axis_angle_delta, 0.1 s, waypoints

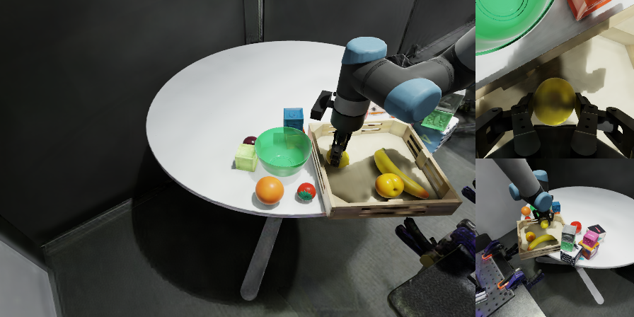R 514 116 42, 0 0 -100, 58 -82 0, 50. Camera 142 553 587, 65 -26 -71, -44 -89 -8

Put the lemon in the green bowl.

position: 0.0 0.0 0.0; rotation: -0.31 -0.70 0.64 0.3; gripper: 1.0
